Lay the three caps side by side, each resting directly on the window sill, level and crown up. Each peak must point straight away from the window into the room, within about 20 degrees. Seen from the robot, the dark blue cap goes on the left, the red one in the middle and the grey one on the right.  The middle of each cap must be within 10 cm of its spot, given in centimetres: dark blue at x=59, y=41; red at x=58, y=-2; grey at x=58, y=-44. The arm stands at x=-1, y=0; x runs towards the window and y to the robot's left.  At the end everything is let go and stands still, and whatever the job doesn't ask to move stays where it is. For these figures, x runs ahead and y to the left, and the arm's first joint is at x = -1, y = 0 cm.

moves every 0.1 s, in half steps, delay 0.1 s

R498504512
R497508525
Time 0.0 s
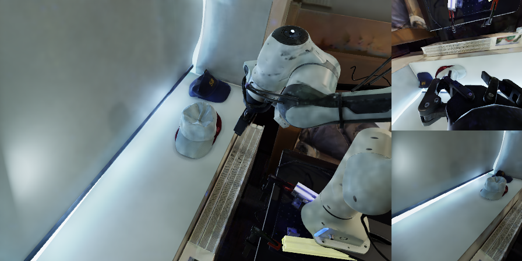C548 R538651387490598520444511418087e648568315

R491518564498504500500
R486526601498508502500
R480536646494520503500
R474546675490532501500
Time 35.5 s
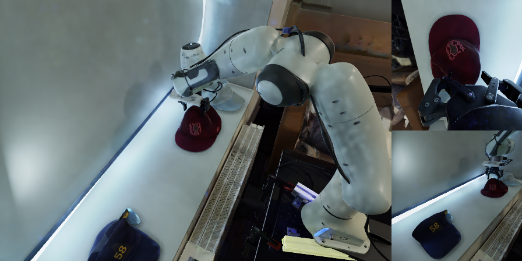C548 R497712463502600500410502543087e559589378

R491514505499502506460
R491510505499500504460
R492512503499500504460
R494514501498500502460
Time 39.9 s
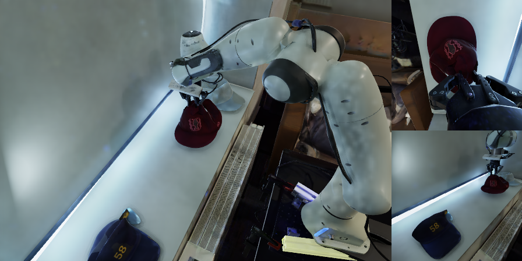C548 R495700462500600499409501542032e561584375

R456502391502440500490
R454500375500418502490
R457498371500402502490
R462498374498396502490
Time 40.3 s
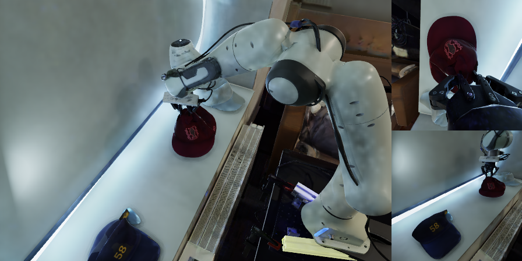C548 R486700446502600500401502515032e561581370

R467498377498392502490
R467500379498392502490
R465500382500390502490
R463500382500390502490
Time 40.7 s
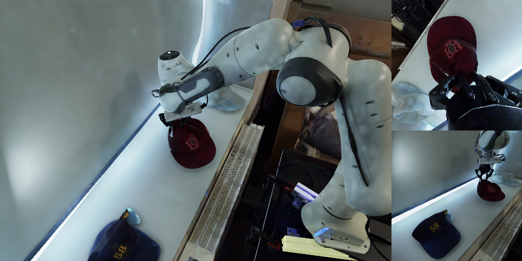C548 R478700426502600500408502462032e562577365

R461506380500394502490
R459510379500396502490
R465526392500420502490
R466538404500444502490
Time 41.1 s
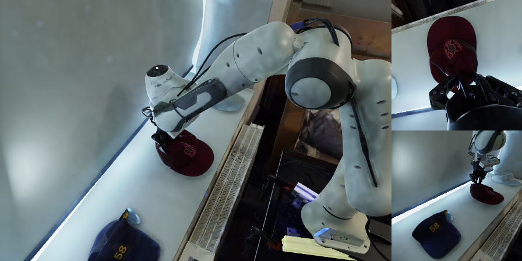C548 R471701409502600500435501424032e563576361

R479550440500468502490
R488558471500482502490
R494558499500490502490
R496554513500494502490
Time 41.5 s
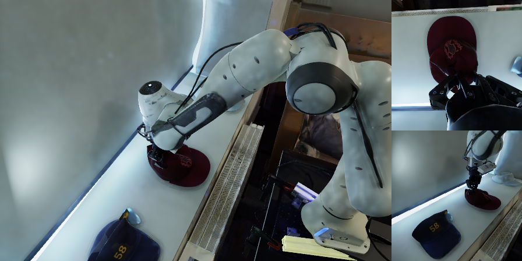C548 R467706394502600501453501412032e561576358

R496540515500496502540
R496526515501496504540
R496518515501496504540
R498516514500496502540
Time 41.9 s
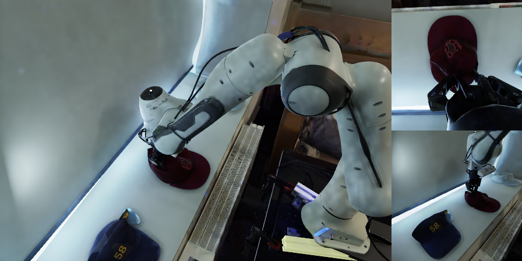C548 R467710394502600501454501411045e559578358

R500516514498496502537
R500516514498496502529
R500516512498498502520
R499512508498498500511
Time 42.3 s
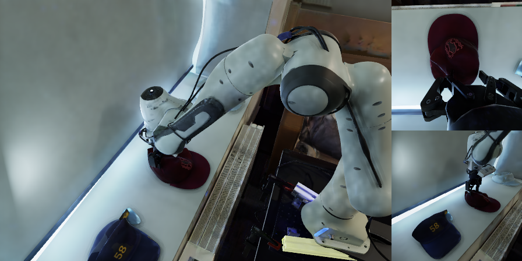C548 R467710395501600501455501411081e559578359

R496508503
R496502499
R494498499
R494498499
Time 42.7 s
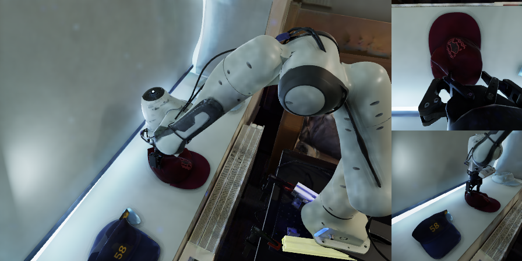C548 R468712396501600501456501410087e558579360

R494498499
R494498499
R496500499
hold
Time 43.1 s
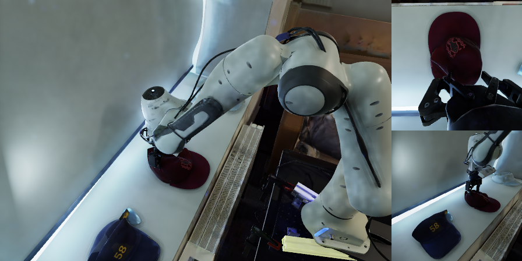C548 R467712396500600500456500410087e558579360

hold
hold
hold
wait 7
R502488500
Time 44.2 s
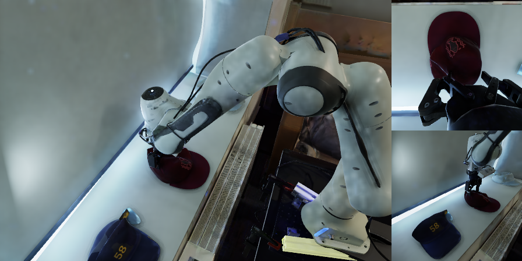C548 R467712396501600500456500410087e558579360

R502476500
R504442499
R508408497
R521372491
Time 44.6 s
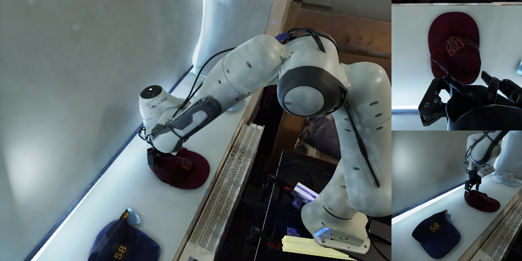C548 R466711396501600500456500410087e558579360

R534346485
R559338473
R578340465
R595362458
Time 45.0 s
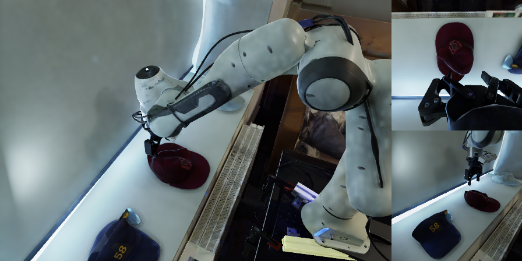C548 R467690395501600500456501410087e567571356

R603384457
R592418463
R576444469
R556470480
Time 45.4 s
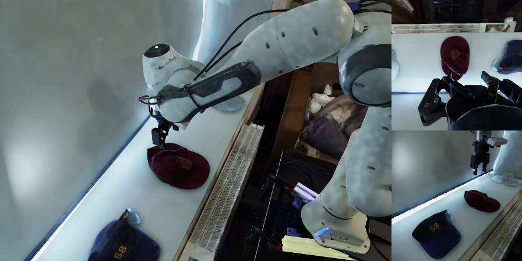C548 R477673390501600500456501410087e580563350

R540488486
R529496492
R523498495
R520496495
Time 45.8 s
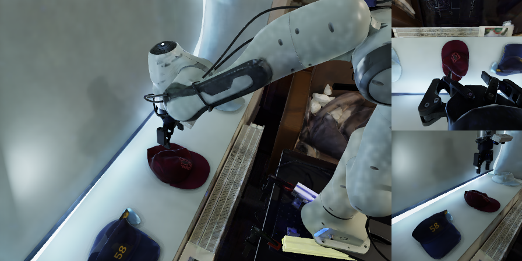C548 R480671389502600500456501410087e584561348

R518494496
R516492498
R512492498
R506494501
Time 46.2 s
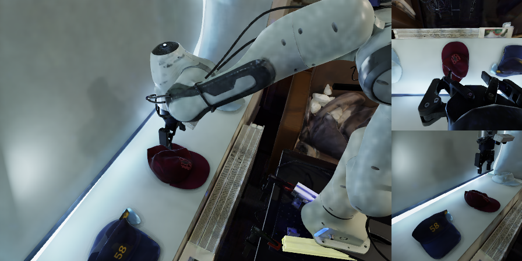C548 R482670388502600500456501410087e585560348

hold
R497502505
R495504505
R493506505
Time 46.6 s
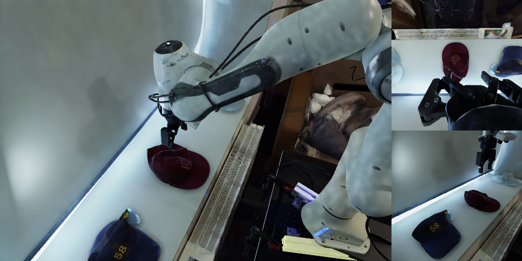C548 R483669388501600500456501410087e587560347

R494504503
R494504501
R494504501
R494504501
R496504501
R496504501
R496502501
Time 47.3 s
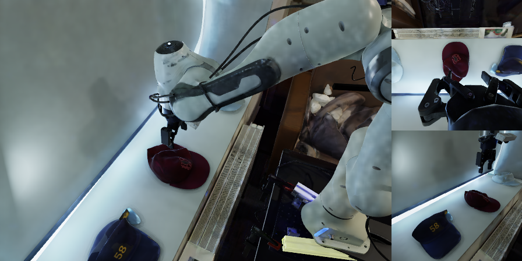C548 R483670388501600500456501410087e587560347

R496502501
R496500501
R496498501
R496498501
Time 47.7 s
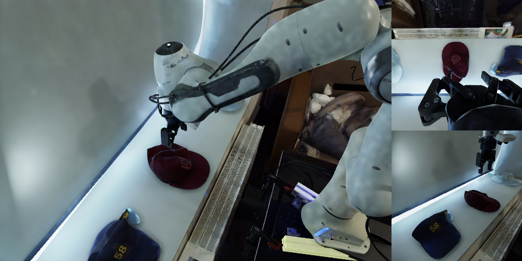C548 R483670388501600500456501410087e587560347

R496496503
R496498503
hold
hold
hold
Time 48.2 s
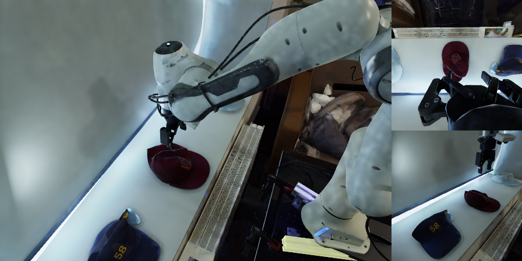C548 R483670388500600500456500410087e587560347

hold
hold
hold
hold
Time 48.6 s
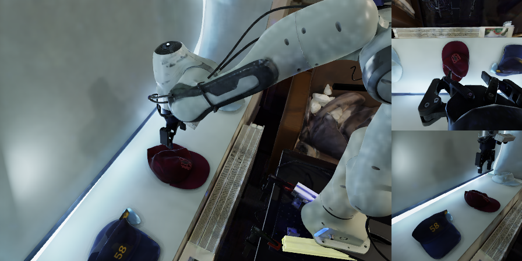C548 R482670389501600500456500410087e586560347

hold
hold
hold
hold
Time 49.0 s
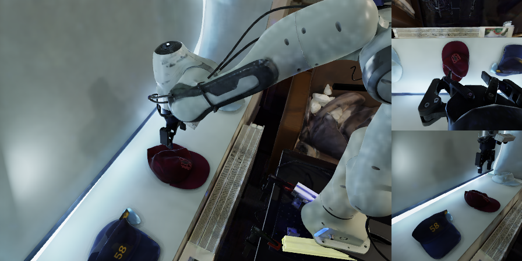C548 R482670389501600500456500410087e586560347

hold
hold
hold
hold
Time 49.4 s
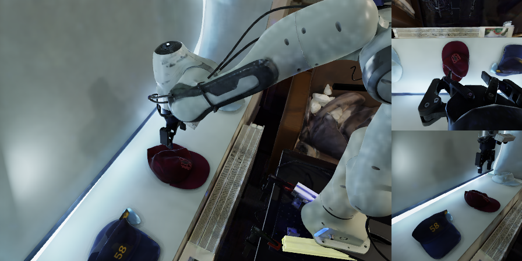C548 R482670389501600500456500410087e586560347

done
